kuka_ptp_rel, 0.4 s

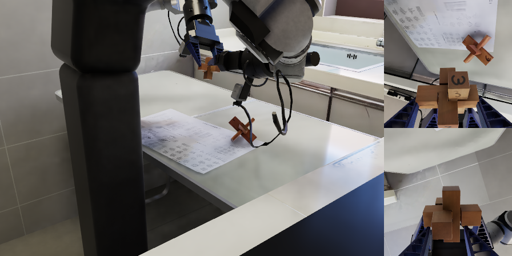R joints -36 -44 52 -83 -138 48 2, 319 35 209, -3 95 -31, -96 5 27, 39. L joints -37 39 -23 -91 90 90 -37, 313 62 204, -25 -62 -74, 96 -7 -27, 64. Camera -344 -830 451, 52 77 -38, 83 -56 0

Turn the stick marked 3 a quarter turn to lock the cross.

R: PTP_REL {A1 2.96, A2 3.32, A3 -2.92, A4 5.11, A5 -2.58, A6 4.09, A7 -6.10}
R: GRIP(38.9)
L: GRIP(23.6)
